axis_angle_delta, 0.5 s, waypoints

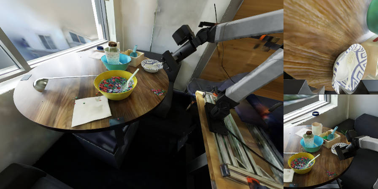R 338 -153 46, 58 -13 -81, 76 -26 59, 32. Camera 310 423 295, 19 -72 -67, -94 -34 10

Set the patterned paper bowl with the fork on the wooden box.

position: 1.9 -0.4 -1.7; rotation: 0.43 -0.74 0.51 0.9; gripper: 3.2
